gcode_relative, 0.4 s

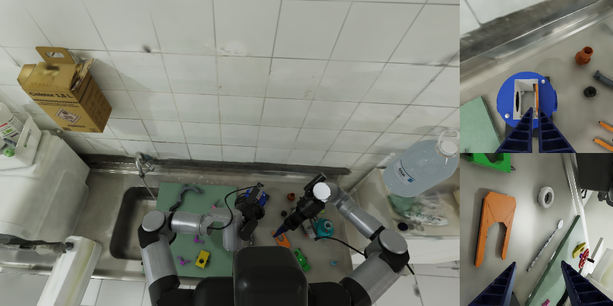R 267 -141 70, -46 57 -68, -52 45 73, 57. L 394 -57 135, 60 -40 -70, -56 -83 0, 9. Camera 58 50 1170, 48 0 -88, -2 -100 -1

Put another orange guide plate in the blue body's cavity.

T1 G91 G1 X-3.7 Y1.6 Z-2.4 A-4.5 B2.3 C0.6 S57.5
T2 G91 G1 X-2.6 Y5.9 Z22.9 A0.0 B0.0 C0.0 S8.4
